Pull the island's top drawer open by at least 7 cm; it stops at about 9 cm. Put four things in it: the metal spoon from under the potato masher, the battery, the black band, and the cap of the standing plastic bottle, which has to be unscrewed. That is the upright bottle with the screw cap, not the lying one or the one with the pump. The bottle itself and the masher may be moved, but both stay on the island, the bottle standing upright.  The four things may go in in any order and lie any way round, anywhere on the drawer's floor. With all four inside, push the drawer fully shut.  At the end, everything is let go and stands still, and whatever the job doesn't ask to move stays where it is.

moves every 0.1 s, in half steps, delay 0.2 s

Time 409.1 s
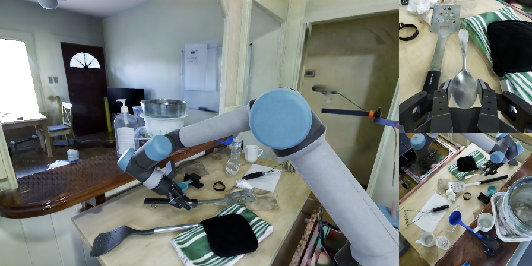C517 R493620410569571514520500402038

R538404438483442524490
R546404421481424526490
R547402417479422525490
R556414412475420525490
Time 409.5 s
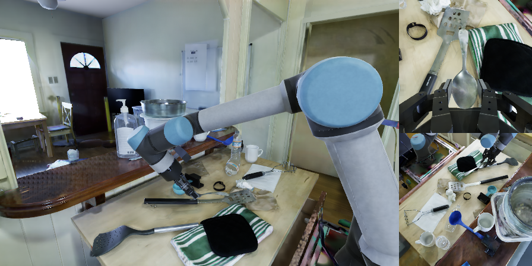C517 R498603402553581524546496411038

R562424407471420520490
R571442402468422516490
R576452399464422512490
R582468398461422505490
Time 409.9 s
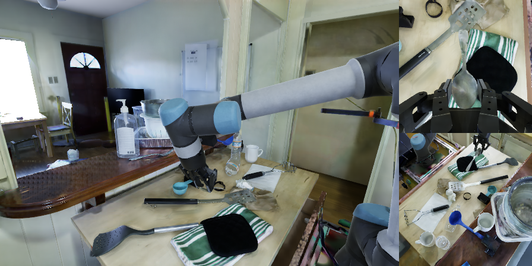C517 R509588386526592529584494446038

R586478394459422503490
R592490395458424497490
R594496393458424495490
R596504394459424493490
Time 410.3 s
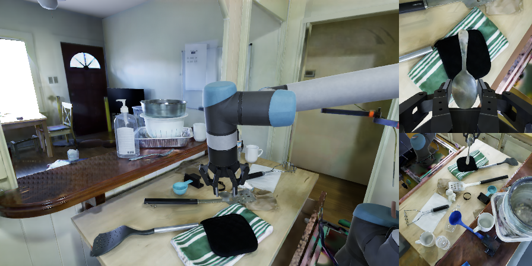C517 R524582367511598514599489495038

R599506392457424492490
R594506397459430491490
R589504405463434491490
R573504423471448494490
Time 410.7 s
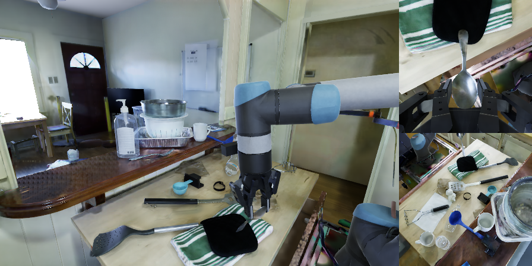C517 R541583348514599493589490544038

R561504437474456495490
R538502458482472496490
R526502471488480496490
R512502487496492499490
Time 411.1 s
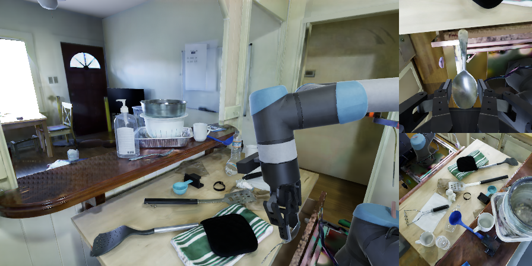C517 R554583335523596481570498572038

R507502495
hold
hold
hold
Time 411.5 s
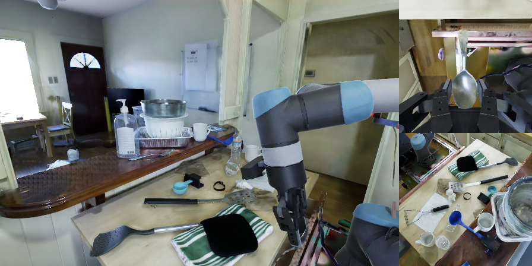C517 R556583332524595479565500576038

R500514500
R500528500498500498490
R498554502497500496490
R498572502495500493490
R496586503
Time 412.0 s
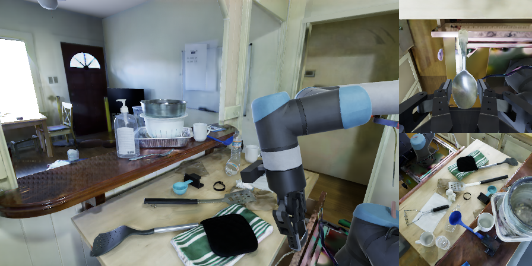C517 R556587332525594479565500576038

R495586505
R493586507502500502490
R491586509505500507490
R489586511509500509490
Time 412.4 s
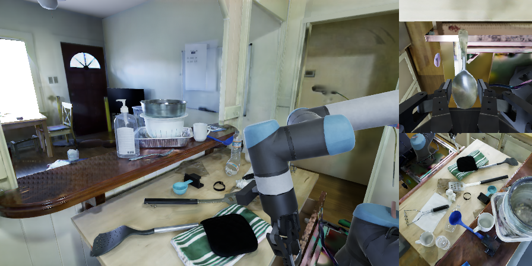C517 R555601333527593477565500576038

R486586512511500511490
R486586514512500514490
R484584514516500518490
R482576516519500523490
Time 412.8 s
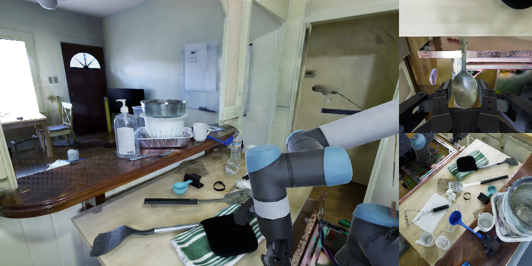C517 R553617335521596482565500576038

R482570516523500525490
R482562518525500527490
R480558518525500527490
R480548518521500525490
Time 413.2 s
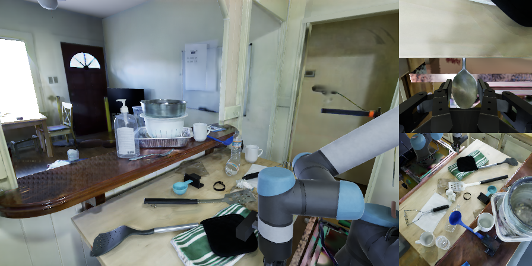C517 R550631338506600495565500576038

R482542516519500523490
R486538512516500518490
R491538511516500516490
R493538509514500516490
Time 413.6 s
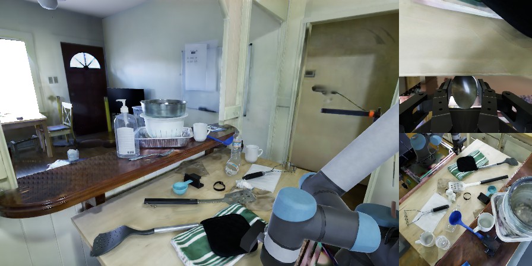C517 R546639341490599508565500576038

R493536507514500516490
R491536507516500518490
R491536507520500521490
R493530507518500520490
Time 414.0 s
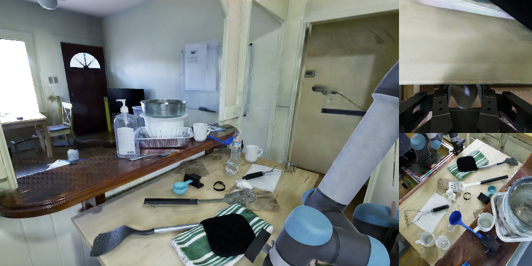C517 R544646342480596517565500576038

R495522505514500516490
R498510504507500509516
R500506502504500502516
R500500500500500500516
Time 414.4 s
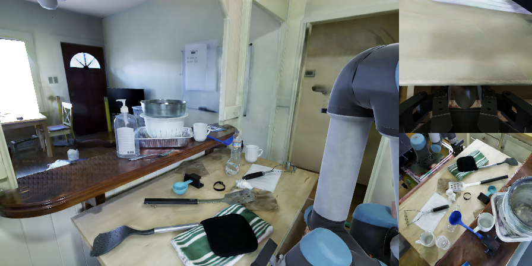C517 R543651343469591527565500576038

R500502500500500500511
hold
hold
hold
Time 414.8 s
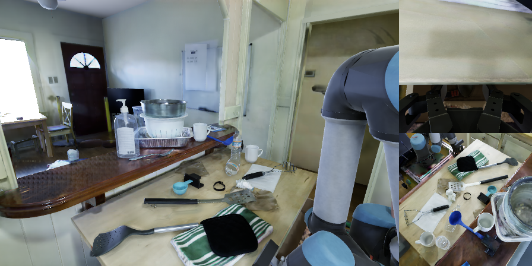C517 R543651343468591527565500576054

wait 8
R502488496
R507478495
R511464489498500498500
R514458488
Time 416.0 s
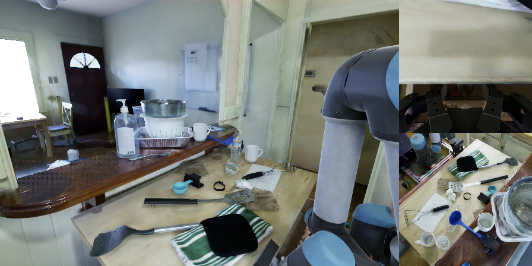C517 R543650343468591527565500576054

R516440484493500491500
R518430482490500487500
R514412484484500484500
R510406487482500484500
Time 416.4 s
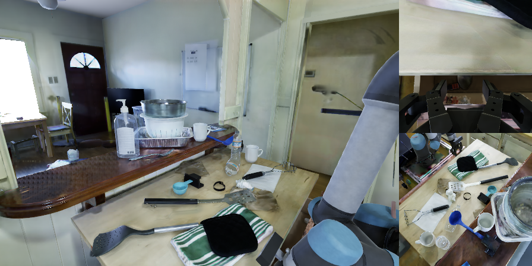C517 R546642341472593525565499576054

R500396502484502484500
R494396513486504484500
R477396550491512491507
R465398580495520495507
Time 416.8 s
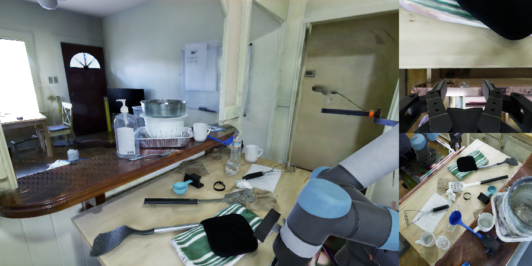C517 R548625340483597515566500575054

R455406613502528502512
R454416623507532505506
R460436638513536506508
R467452647519538507500
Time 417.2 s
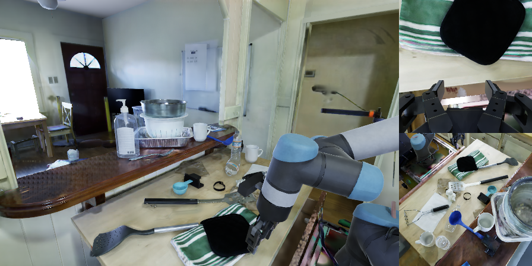C517 R542607355487598515575500566064

R480474657524540505500
R488486658527542508500
R493496660531542506500
R493500660533542508500
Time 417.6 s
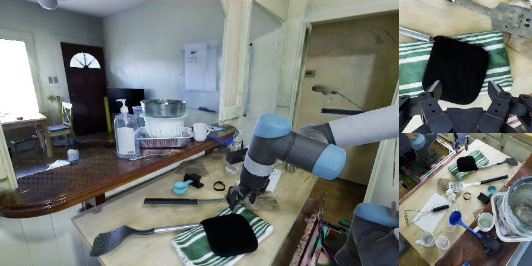C517 R536599378488595528587497549069

R495504661531542506500
R497504661531544508500
R497502661531544506500
R497502661533544506500
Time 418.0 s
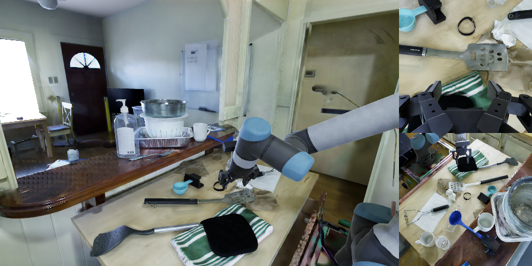C517 R535600412496586551598494519069

R493512648529540506500
R488524636528538506500
R479552602524532503500
R472572579522528501500
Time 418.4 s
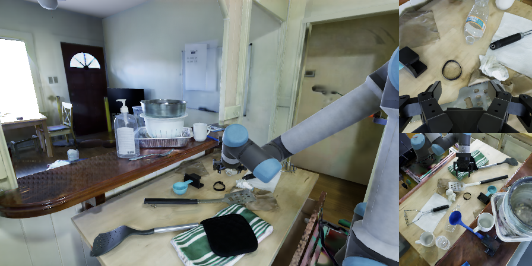C517 R534601440508574566600497491069

R470584545514520500500
R470578526510514499500
R479558509506508499500
R483538506504504499500
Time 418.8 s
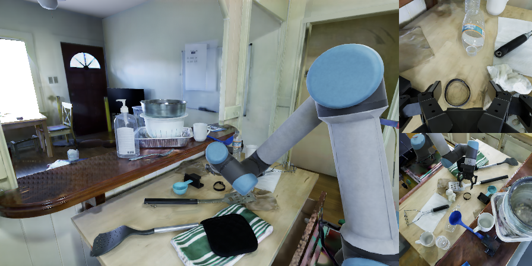C517 R530614453519566573597500474069

R492516503
R496506501
hold
hold
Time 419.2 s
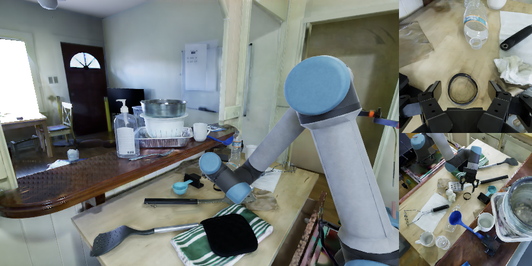C517 R527620455522564573596500472069

R500510502
R499522506
R500536512
R500540516
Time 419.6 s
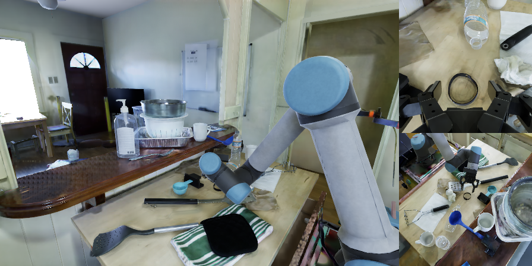C517 R527621455522564573596500472069

R500536514
R500530512
R501518506
R499510504
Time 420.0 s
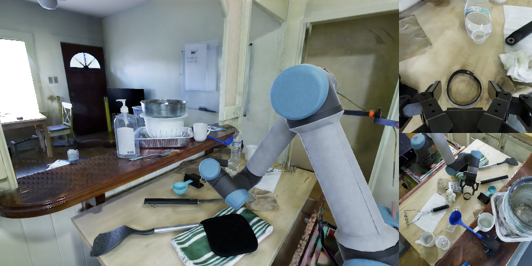C517 R527627457522564574596500472069

R498502502500500500460
R498502502500500500460
R500500500500500500460
R500500500500500500460
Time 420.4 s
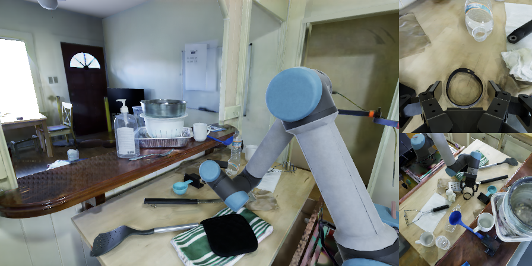C517 R527629458522564574596500472061

R500500500500500500461
R500500500500500500473
R500502500500500500487
R500502500500500500491
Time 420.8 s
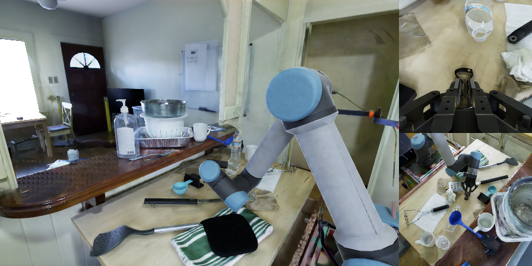C517 R527629458522564574596500472011

R500502498500500500492
R500502498500500500493
R500502498500500500493
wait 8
R500488498
R500476498
R502466498
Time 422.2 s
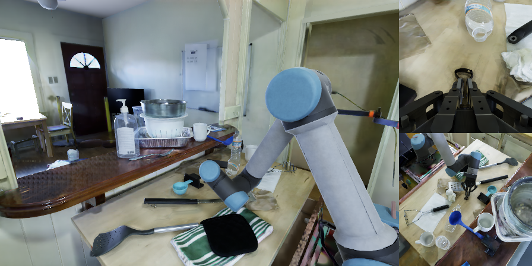C517 R527629458522564574596500472007

R502464498498498502493
R508444497492494503493
R515424496488490502493
R537402493480482501493
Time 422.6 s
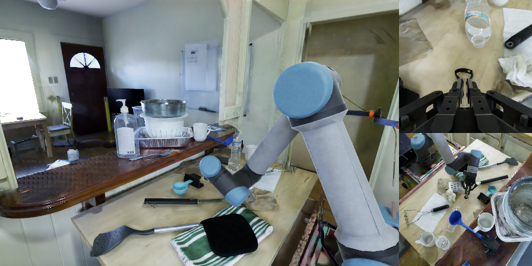C517 R528624458521565573596500472007

R554396491476476501493
R588412487470466498493
R611436486469460494493
R639466484465452489493
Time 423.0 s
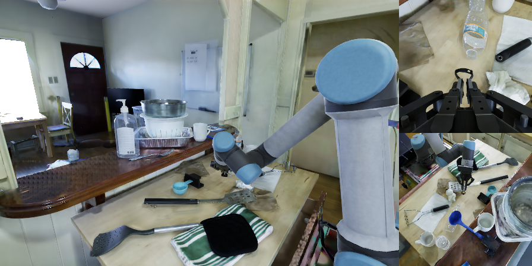C517 R535607457512575566599498484007

R651480483463450487493
R660490482461448487493
R660490482461448487493
R658492482461448487493
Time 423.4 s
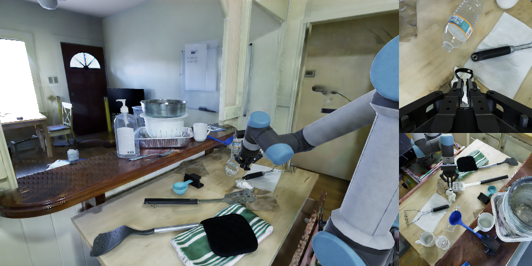C517 R559601454500587549598491516007

R658492480463448487493
R660494480463448487493
R660494480463450487493
R657512474466456485493
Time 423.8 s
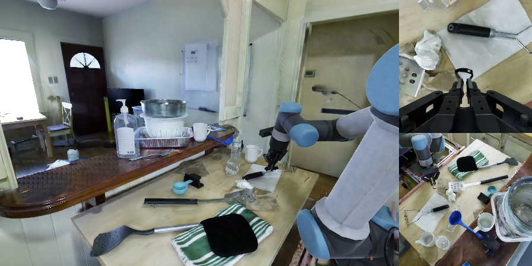C517 R588600450496597524587492549007

R653526467468462484493
R638546461474474485493
R626556458476482485493
R596560460483492488493
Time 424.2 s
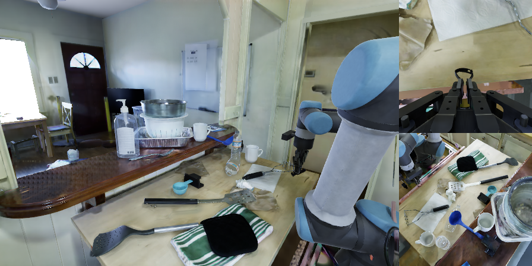C517 R617603445501600502570498572007

R577556466487496488493
R546540476495500491493
R532526484497500494493
R513510492
